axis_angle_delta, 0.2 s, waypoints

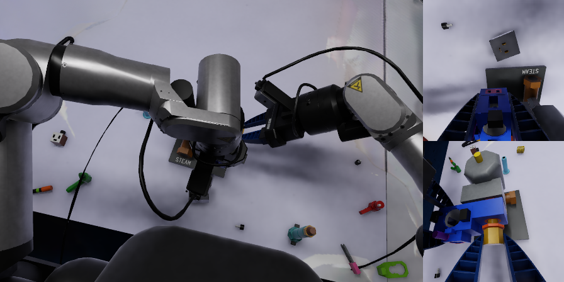R 416 -32 128, -10 75 -65, 96 -10 -26, 29. L 335 16 126, -1 0 -100, 11 99 0, 44. Camera 127 -17 776, 36 8 -93, 22 -98 0

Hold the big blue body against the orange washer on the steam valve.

right position: 0.0 0.0 0.0; rotation: 0.89 -0.28 -0.37 0.2; gripper: 0.0
left position: 0.0 0.0 0.0; gripper: 0.0
